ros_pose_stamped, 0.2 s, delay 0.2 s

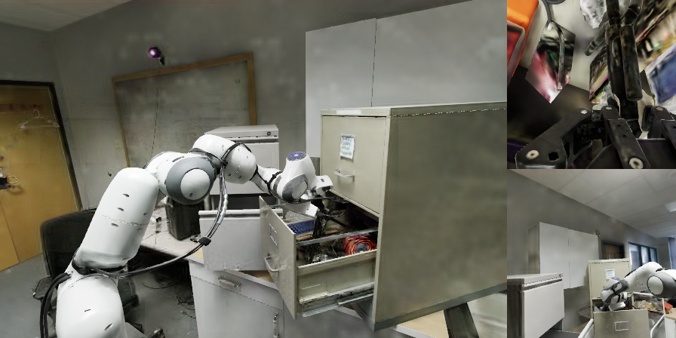R 765 -258 320, 47 -11 -88, 22 97 0, 24. Camera -173 -562 784, 81 54 -23, 55 -84 -5
pose: {position: {x: 0.7646, y: -0.2579, z: 0.3205}, orientation: {x: 0.109, y: 0.963, z: -0.028, w: 0.246}}
gripper: {position: 0.0244}

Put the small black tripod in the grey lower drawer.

pose: {position: {x: 0.7638, y: -0.2572, z: 0.3520}, orientation: {x: 0.110, y: 0.963, z: -0.028, w: 0.246}}
gripper: {position: 0.0000}
